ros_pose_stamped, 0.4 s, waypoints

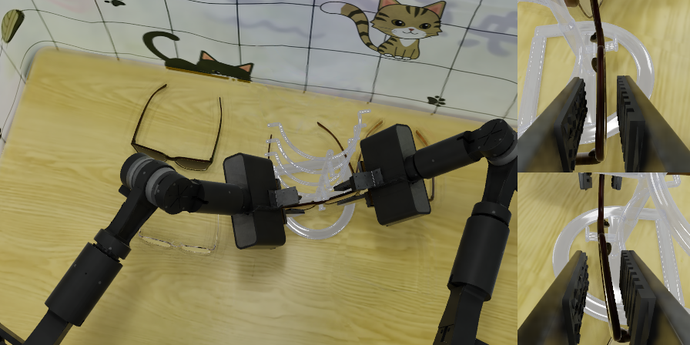R 503 -115 76, -19 66 -73, 92 38 9, 19. L 468 -34 68, 29 -58 -76, -93 -35 -9, 18. Camera 71 -53 1326, 33 7 -94, 19 -98 0
right_pose: {position: {x: 0.5026, y: -0.1152, z: 0.0762}, orientation: {x: -0.505, y: -0.781, z: -0.240, w: 0.278}}
right_gripper: {position: 0.0193}
left_pose: {position: {x: 0.4676, y: -0.0338, z: 0.0682}, orientation: {x: 0.764, y: -0.546, z: 0.305, w: 0.159}}
left_gripper: {position: 0.0182}

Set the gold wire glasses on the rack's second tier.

right_pose: {position: {x: 0.4866, y: -0.1267, z: 0.0924}, orientation: {x: -0.528, y: -0.760, z: -0.262, w: 0.273}}
right_gripper: {position: 0.0185}
left_pose: {position: {x: 0.4564, y: -0.0093, z: 0.0942}, orientation: {x: 0.781, y: -0.525, z: 0.330, w: 0.072}}
left_gripper: {position: 0.0180}
